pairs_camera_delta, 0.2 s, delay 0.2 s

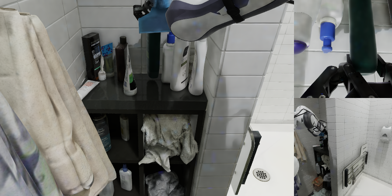R 24 -251 733, -6 11 99, -100 4 -6, 43. Camera 397, 0 -84 -54

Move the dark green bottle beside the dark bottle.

position x=+1 y=+2 z=+1 rotation rx=-0.2 ry=-0.1 rz=+0.1 grip=-40
